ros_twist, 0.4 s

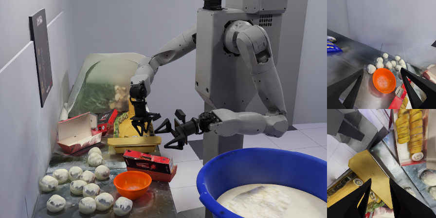R 460 16 154, -10 8 -99, 78 63 -3, 44. L 492 372 278, 98 6 -19, 11 -96 27, 89. Camera 972 1695 919, -32 -88 -34, -94 35 0

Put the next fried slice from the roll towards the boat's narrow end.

right_twist: {linear: {x: 0.013, y: 0.209, z: -0.055}, angular: {x: -0.43, y: -0.52, z: 0.59}}
right_gripper: {position: 0.036}
left_twist: {linear: {x: 0.000, y: 0.000, z: 0.000}, angular: {x: 0.00, y: 0.00, z: 0.00}}
left_gripper: {position: 0.089}
